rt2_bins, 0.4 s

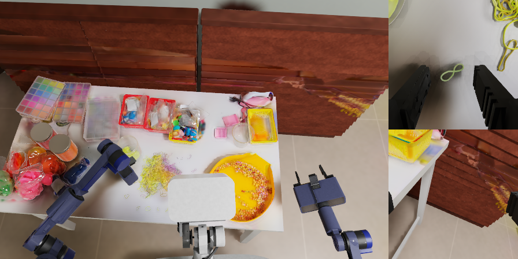R 434 -425 99, 92 1 -38, 14 -94 31, 82. L 482 269 30, 2 -3 -100, -78 -63 0, 31. Camera 79 13 1216, 44 -1 -90, -4 -100 0

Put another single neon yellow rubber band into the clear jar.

0 128 128 128 128 128 128 0 130 127 126 128 128 128 156
